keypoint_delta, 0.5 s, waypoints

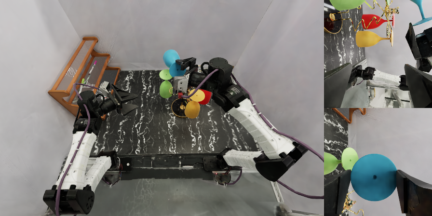R 52 431 445, -85 15 50, 6 -93 37, 75. L -146 535 361, 77 17 62, 22 -98 -1, 88. Camera 851, -2 86 51, 100 3 0

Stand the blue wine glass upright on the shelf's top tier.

R483530435482463477471487430 L505468508502466478537470481
